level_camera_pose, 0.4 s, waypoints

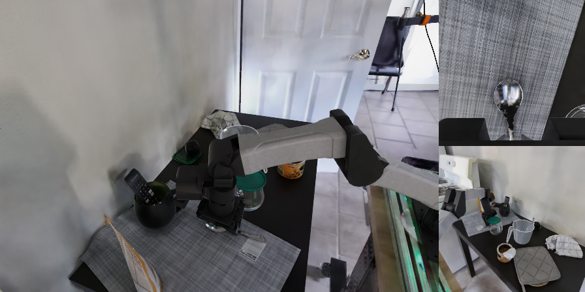R 26 536 402, -5 97 23, 38 -19 90, 19. Camera 558, -2 57 82, 100 3 0
R506634351495597523538481590019

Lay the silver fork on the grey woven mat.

R505598351463588531548490587020
